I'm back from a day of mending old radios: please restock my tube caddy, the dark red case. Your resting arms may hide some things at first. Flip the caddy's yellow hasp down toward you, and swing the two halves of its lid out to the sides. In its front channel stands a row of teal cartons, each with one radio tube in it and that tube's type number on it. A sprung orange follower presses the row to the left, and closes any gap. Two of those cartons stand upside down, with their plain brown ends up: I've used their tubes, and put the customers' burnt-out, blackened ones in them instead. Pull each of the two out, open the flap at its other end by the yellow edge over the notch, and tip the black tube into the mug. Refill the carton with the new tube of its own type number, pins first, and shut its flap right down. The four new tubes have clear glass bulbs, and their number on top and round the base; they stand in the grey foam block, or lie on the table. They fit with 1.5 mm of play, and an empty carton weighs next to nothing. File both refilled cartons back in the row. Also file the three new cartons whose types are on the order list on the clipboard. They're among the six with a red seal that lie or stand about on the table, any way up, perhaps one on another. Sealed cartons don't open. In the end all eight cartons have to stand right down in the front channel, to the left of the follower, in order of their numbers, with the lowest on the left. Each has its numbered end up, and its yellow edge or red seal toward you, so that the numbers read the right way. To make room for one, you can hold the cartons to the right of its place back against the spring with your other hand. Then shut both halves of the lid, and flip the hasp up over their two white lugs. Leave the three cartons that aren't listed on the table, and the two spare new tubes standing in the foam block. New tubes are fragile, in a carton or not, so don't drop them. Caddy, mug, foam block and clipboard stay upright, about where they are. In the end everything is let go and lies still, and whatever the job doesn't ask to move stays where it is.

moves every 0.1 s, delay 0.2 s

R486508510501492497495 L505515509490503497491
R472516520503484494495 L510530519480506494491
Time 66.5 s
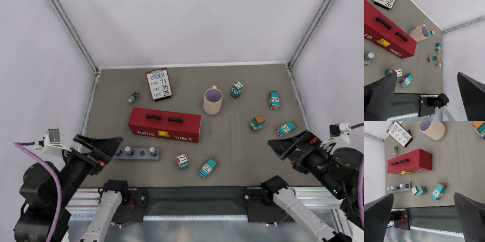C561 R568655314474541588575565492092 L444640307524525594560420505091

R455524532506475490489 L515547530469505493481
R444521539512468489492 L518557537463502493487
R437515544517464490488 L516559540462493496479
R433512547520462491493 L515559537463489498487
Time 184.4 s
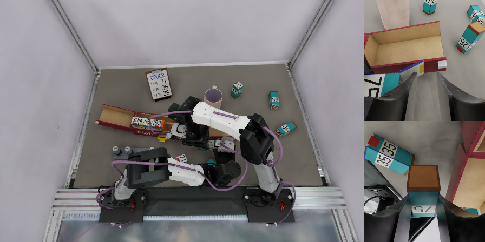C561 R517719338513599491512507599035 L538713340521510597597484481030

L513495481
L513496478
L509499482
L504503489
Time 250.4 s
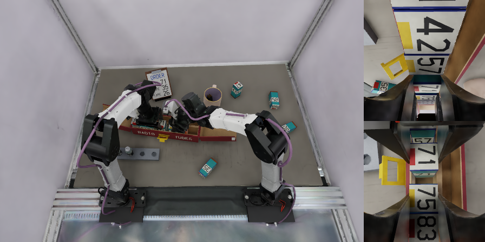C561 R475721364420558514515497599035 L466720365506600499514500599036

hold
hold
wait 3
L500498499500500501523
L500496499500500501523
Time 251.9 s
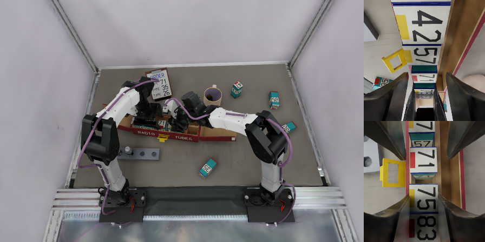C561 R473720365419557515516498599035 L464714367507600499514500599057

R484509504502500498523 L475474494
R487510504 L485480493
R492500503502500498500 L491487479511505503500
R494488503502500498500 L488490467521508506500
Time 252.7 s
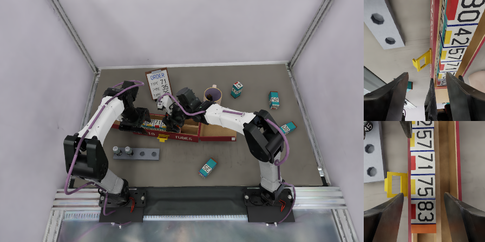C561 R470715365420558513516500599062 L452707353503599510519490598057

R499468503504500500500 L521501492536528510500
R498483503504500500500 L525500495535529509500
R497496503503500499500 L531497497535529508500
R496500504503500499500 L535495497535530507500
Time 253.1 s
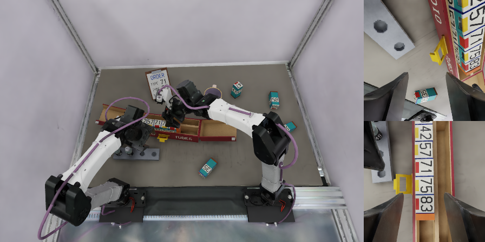C561 R471703365419557513516499599062 L457710341504591540547463580057

R495499505504500499500 L539494498534530506500
R494498505504500500500 L541493498534529505500
R495498506504500500500 L545493498534529504505
R494498505504499500500 L549492497535528503505
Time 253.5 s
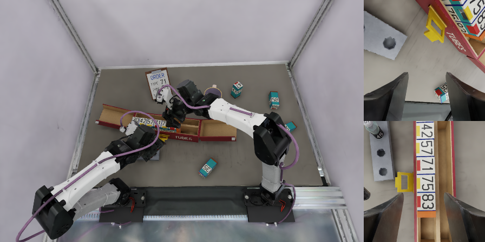C561 R471703365420559513516500599062 L467714333517579559573450546057

R495500504503499500500 L553490496536527501505
R496503502 L557488495537527500500
R497507500 L560489492538525500500
R497507499 L562488490538524500500
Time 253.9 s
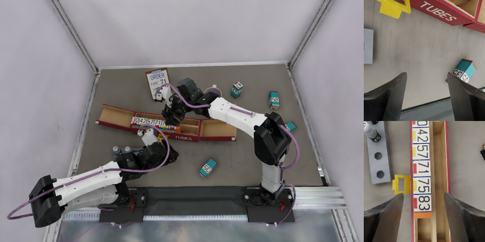C561 R471701366420557516517497598062 L480720326536564568586448504062

R498507499 L559486487539521500500
R499504500 L557482486539518499500
L548479485538514498500
L541478484535512498500
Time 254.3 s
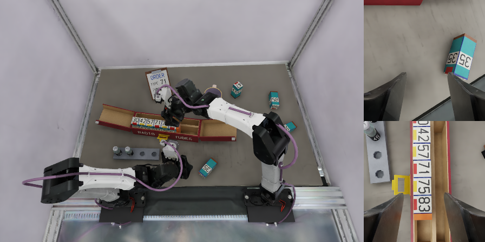C561 R470703366420558515516497599062 L495727318553549569585463462062

L530478486531508497500
L523478486528506497500
L515480487524504498500
L510482487521503498500
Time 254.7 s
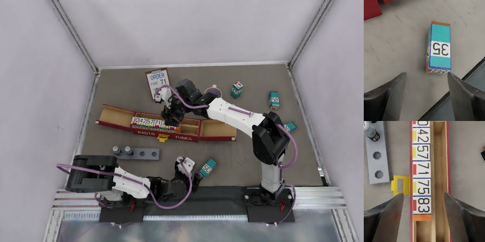C561 R470702366420558515516496599062 L505729311564533569576485437062

L506481494515500496500
L503483499509498495500
L502483503505496494500
L502485503503496494500
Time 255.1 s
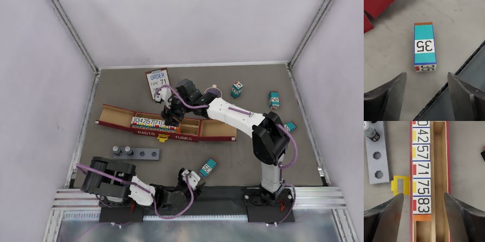C561 R470702366420558515516496599062 L508729306569523569571501429062

L502487502502497494500
L503488501501497494500
L503491500500498495500
L502494499500499497500
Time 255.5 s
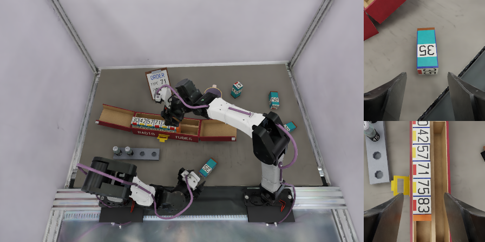C561 R470702366420558515516496599062 L508727307568520571572502431062

L502496499
L502498499
L502498500
L502499499
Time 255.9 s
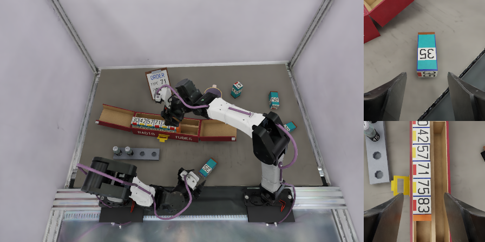C561 R470702366420558515516496599062 L508726307567517572573500432062

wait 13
R485503502498501500500 L506511507
R471506504496501499500 L512522513500499500500
R457509507496502500500 L517531518
R449508507498502501500 L518532521500498499500
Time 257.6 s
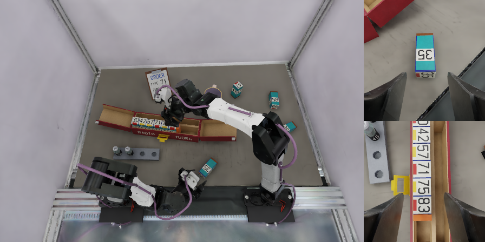C561 R469703366420558515516497599062 L509727307568517572573500431062

R450508506500502502500 L515515514500499496500
R451505509502502503500 L511500508500500494500
R454504511504502503500 L506494503500501495500
R456503511505502503500 L501496503
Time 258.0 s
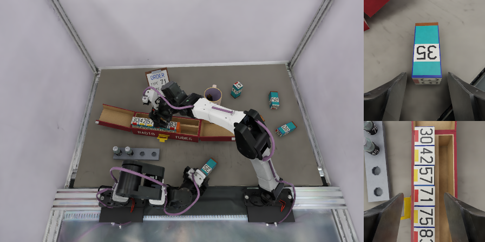C561 R455710367420559511514500599062 L513737312565520573574502433062

R469499508504502503500 L499498504
R481493506504502503500 L498499504
R491489505503503502500 L498500504501499500461
R493486506503503503500 L498501502501499500461
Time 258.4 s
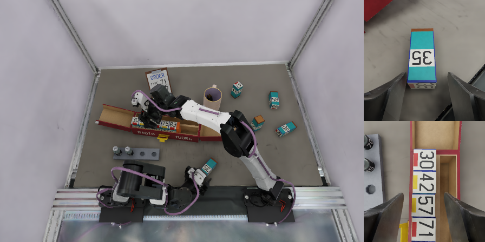C561 R444714369419558511513499599062 L515736312567518572573499432062

R493486506503503503500 L497503501500500501471
R493486506503503503500 L497504501500500501488
R493487505503502503500 L497503501500500501488
R494490503502501502500 L497503500500500501488
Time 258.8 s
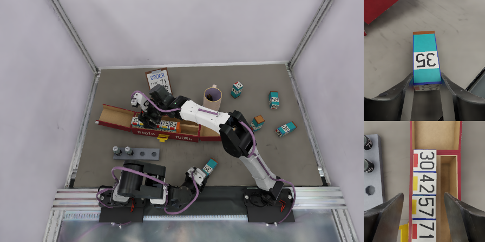C561 R444714369419558512514498599062 L515735313567517572574498432036

R496496501 L497503500
R498501499 L497503500
R500505499 L497488500
R501507499 L498473500
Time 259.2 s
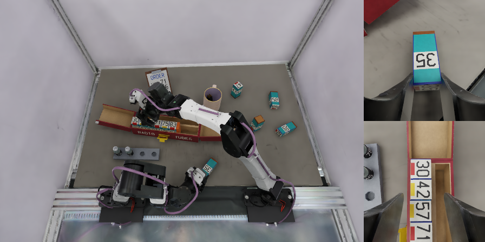C561 R442710371418555515515496599062 L515735313567516573574498432036

R501506499 L484467505496499506490
R501504499 L471464510493499508490
R501502499 L445479517485495514490
L424498520478493519490
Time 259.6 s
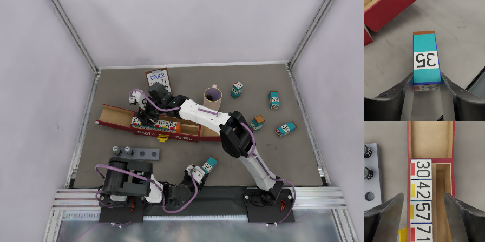C561 R442711371418555515515496599062 L513726314567516572574497433036

L411508518472489520490
L403512514467486520490
L399506510463480515490
L398494507461474508490
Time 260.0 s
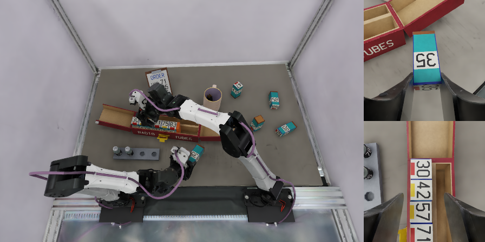C561 R442711371418556515515496599062 L497715322560529575579491440036

L404480503463468500490
L411475498465465495490
L424480492469466492490
L436484489472467490490
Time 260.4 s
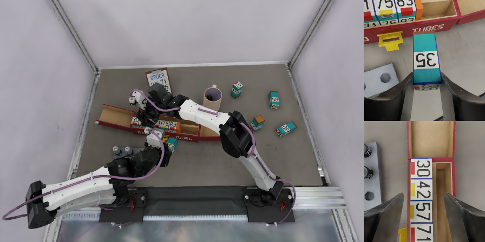C561 R442711371418556515515497599062 L471708330539550578592478468036

L446483490476466488490
L453475493482465484490
L460469497487464481490
L463468501490464480490
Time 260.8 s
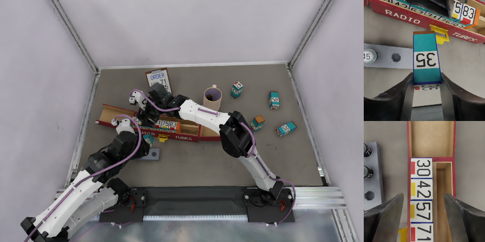C561 R442711370418556514515497599062 L450701331514565575593466512036

L465468505492464479490
L467467508493464479490
L470465516495465477490
L472465522496466475490
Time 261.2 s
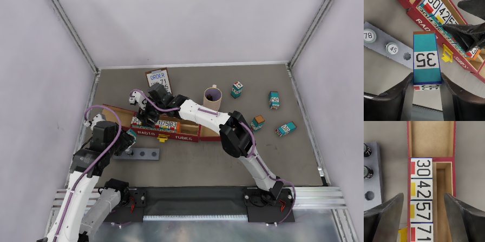C561 R442711370418556514515497599062 L436692334495570571573454550036

L478471539493471471490
L483477554490475467490
L500493567484485466490
L514507573480493467490
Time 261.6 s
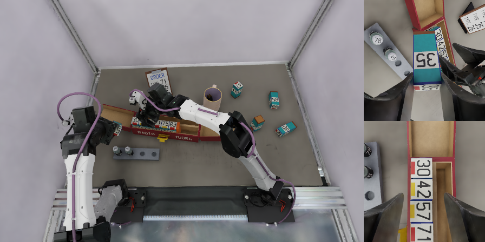C561 R442711370418556514515497599062 L425683344485577562539447576036

L529520569477499471490
L535522562477502474490
L536518548480503480490
L532514535481502484490
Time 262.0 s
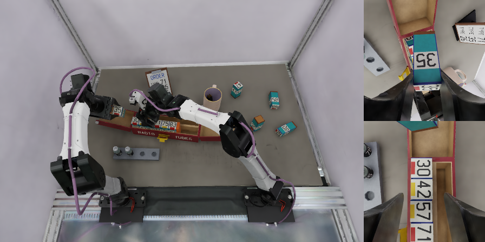C561 R442711370418556514515497599062 L424690369505592540518460590036

L523502513487500490490
L517492500493499493490
L512487490496498495490
L509486490497498496490
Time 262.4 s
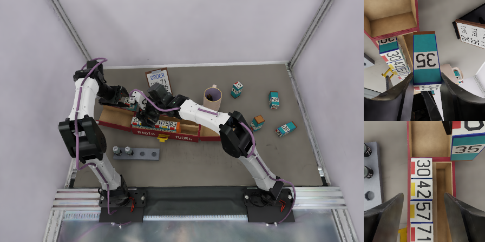C561 R442711370418556514515497599062 L430698384518595524517472595036

L508485492498499497490
L508486493499499497490
L507487494
L506490496
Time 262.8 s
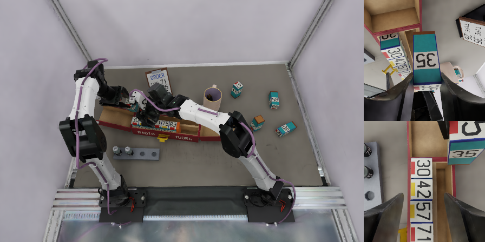C561 R442711370418556514515497599062 L431698382520596522516475596036

L504491497
L502492499
L500495500
hold
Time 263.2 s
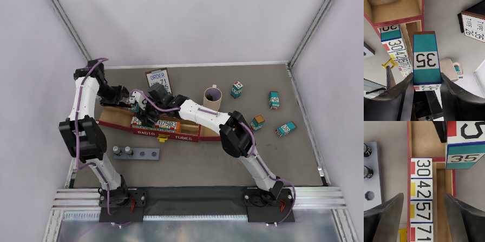C561 R442711370418556514515497599062 L433696381522595521515476596036

L499502501
L499502501
L499502501
L499502501
L499502501
L499502501
L499502501
L499502501
L499502501
R497510500 L499502501
R493521500 L499502501
R490530499 L499502501
R489540499 L500502501
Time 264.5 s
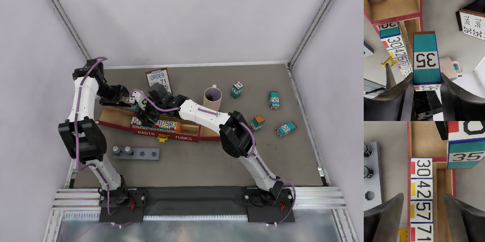C561 R442711371418556515515497599062 L433694381522595522515475596036

R492538497 L500502501
R496530498 L500502501
R499517499 L499502500
R499510501 L500502500
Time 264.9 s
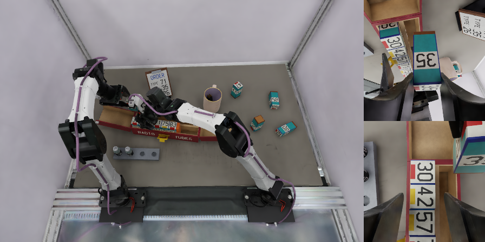C561 R439718370418555514514496599062 L433694381522595522515474596036

R500510500 L500502500
R501511500 L500502500
R501511500499502499462 L500502500
R501509500499502499462 L500502500
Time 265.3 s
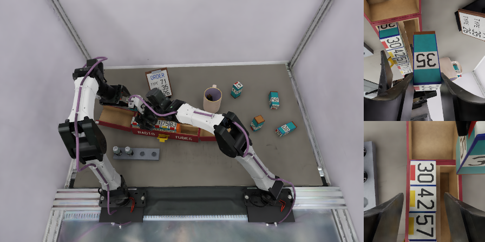C561 R439719370418555514514496599062 L433694381522595523515474595036

R500506500499502499473 L500502500
R500505501500501499490
R500505501500501499490 L499502500
R500505500500501499490 L500502500
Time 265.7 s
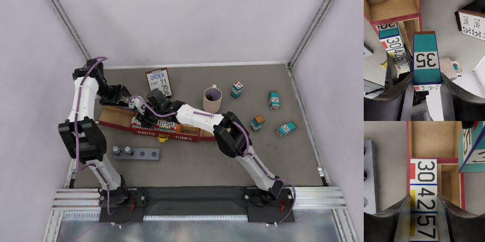C561 R439720370418555514514497599035 L433694381522595522515474595036

R500504500
R500504500
R506505501
R512505503
R522505500
R532506498
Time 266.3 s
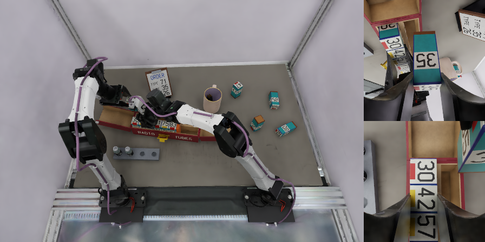C561 R439720370417555514515497599035 L433695381522595522515474596036

R542506497498500497490 L510499493500500501490
R548506494497499495490 L521498487
R554506492495499492490 L529497483503500502490
R557507490494500490490 L531491481507499502490
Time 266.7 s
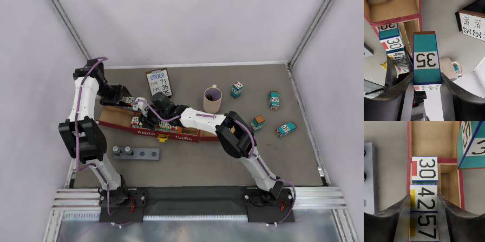C561 R441719369413547517515493599035 L434696381522595521515475596036

R549507493494500489490 L525485485510497501490
R539507496494500490490 L520485490510496500490
R531506497494500490490 L516489494507496499490
R528505497494500491490 L515494495503496499490
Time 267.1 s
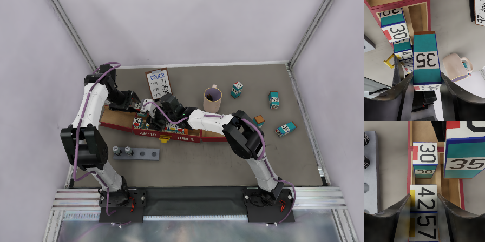C561 R448719368413547517515493599035 L444696375521595523518474595036

R529505498494500491490 L510495496502497499490
R528505497494500491490 L505494497502497500490
R527506498495500491490 L500493498502497500490
R521505498496500492490 L499492498503498500490
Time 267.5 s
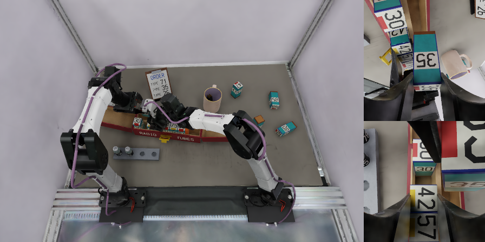C561 R450719367414548516515494599035 L448696373522595524516472595036

R515505498497500493490 L500492498503498500490
R510505498498500495490 L500492498503499500490
R505504498499500497490 L500493498
R503503499 L500495498
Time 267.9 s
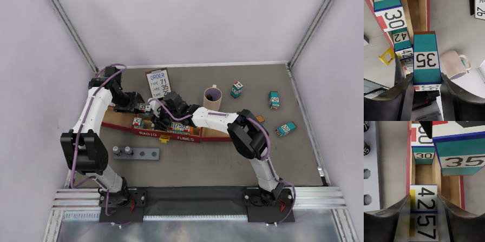C561 R455720367416553514514496599035 L448696373521594525515471595036

R502503499
R501503499
R501503499 L500502500
R501503499
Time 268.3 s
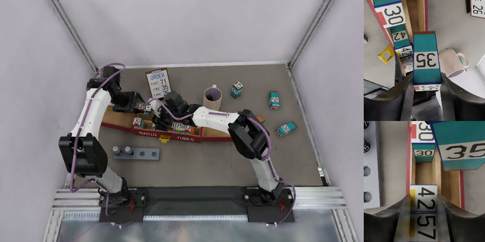C561 R455720367417554514514496599035 L448694373521594528515469594036

R501503500
R500503500
R500503500
R501503500
R500503500
R500503500
R500502500
R500502500
R501500500 L500510494
R501498501 L501519488
L500526482
L501522481501499500490
L500517485504499500490
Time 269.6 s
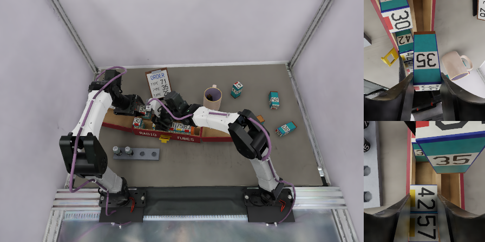C561 R456720367417554514514496599036 L448699370521595524515473595036

L500517487505499500490
L500511493504499499490
L500503500504499499490
L500497503503499500490
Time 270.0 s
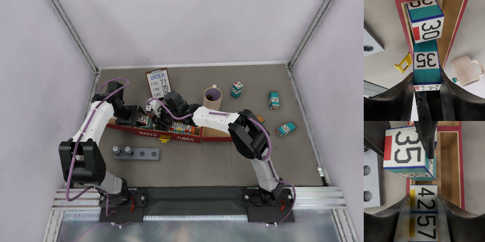C561 R456720367417554514514496599036 L448707363521595523515473595036

L500496503503500500490
L500496503503500500490
L500496503
L499497496
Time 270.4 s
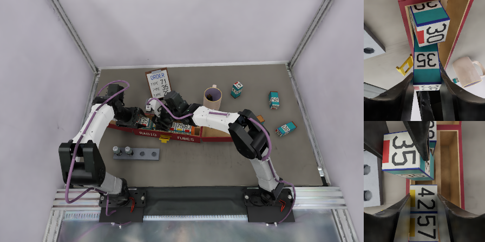C561 R456720367418555514514497599035 L448708363521595524514473595036

L498498489
R499498500 L497499483
L496502478
L497508483493500500490
L498514488486500501490
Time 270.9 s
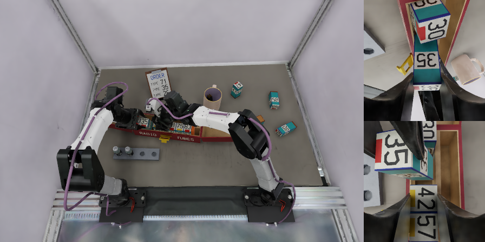C561 R456720367418555514514497599035 L448707361521593530514467593036

L499516494481500502490
L500515498478500503490
L500512499477500503490
L500510500478500503490
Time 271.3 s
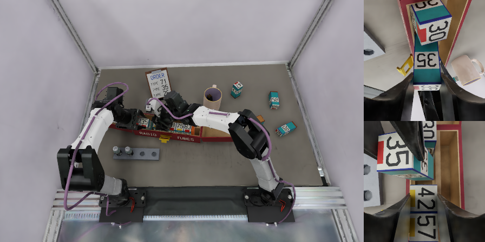C561 R456720367418555514514497599035 L449709362521594526514470595036

L500513501480500504490
L500515503482500504490
L500519504487501503490
L500521505490500502490
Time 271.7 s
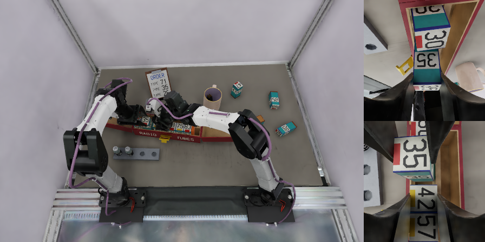C561 R456720367418555514514497599035 L449710365520598510514487598036

L499522503494500502490
L500521503497500501490
L500515502
L500513501
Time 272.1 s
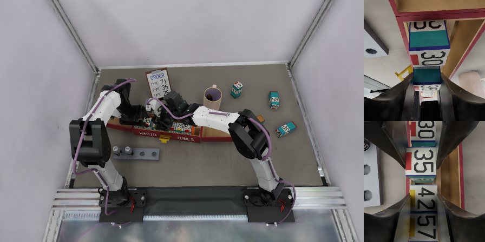C561 R456720367418555514514497599035 L449716366518598502515495599036

L500509502
L500508501
L499508501
L499508502
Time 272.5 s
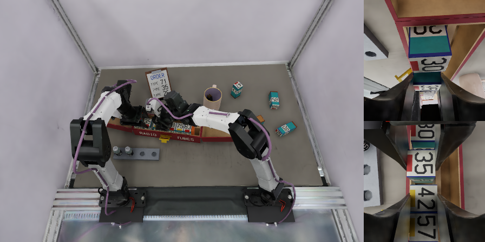C561 R456720367418555514514497599035 L449718366518598502515495599036

L500508501
L500506501
hold
hold
hold
